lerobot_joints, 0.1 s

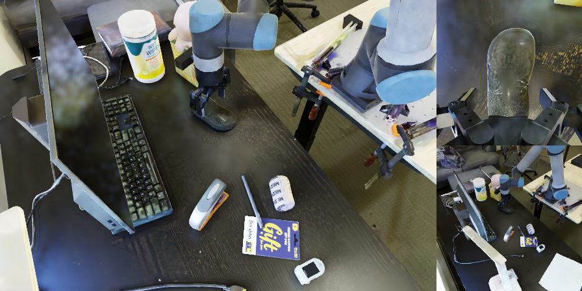R joints -219 -72 126 -143 -90 34, 443 -186 70, -1 1 -100, -95 -30 1, 85. Camera 737 329 718, -29 -48 -82, -84 54 -2
{"j1.pos": -219.0, "j2.pos": -71.9, "j3.pos": 125.7, "j4.pos": -143.4, "j5.pos": -90.0, "j6.pos": 33.6, "grip.pos": 100}

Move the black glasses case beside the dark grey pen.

{"j1.pos": -219.2, "j2.pos": -69.5, "j3.pos": 126.3, "j4.pos": -146.8, "j5.pos": -89.9, "j6.pos": 34.1, "grip.pos": 100}
